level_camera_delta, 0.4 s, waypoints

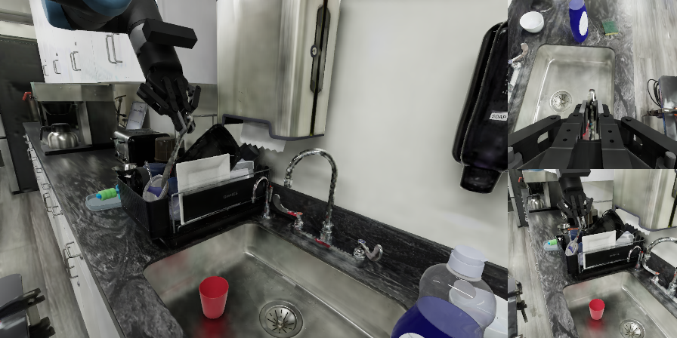R -131 60 482, 42 82 -38, -68 1 -74, 10. Camera 434, 1 29 96, 100 -4 0

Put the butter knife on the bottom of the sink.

R575601480524517515490
